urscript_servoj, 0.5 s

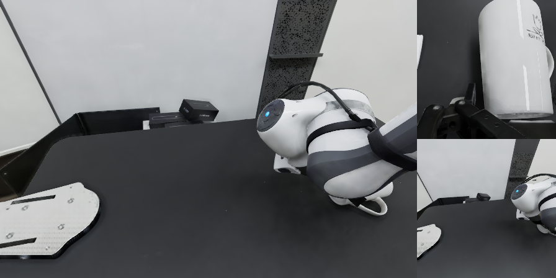R joints 15 44 2 -109 -49 116 -38, 516 6 35, -12 -73 -67, -99 3 15, 88. Camera 271 448 463, 76 -21 -61, -25 -97 2
servoj([0.2639, 0.7717, 0.0401, -1.9020, -0.8530, 2.0318, -0.6638])
rq_move(0)

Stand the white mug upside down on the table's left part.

servoj([0.2651, 0.7596, 0.0267, -1.9335, -0.8630, 2.0792, -0.6522])
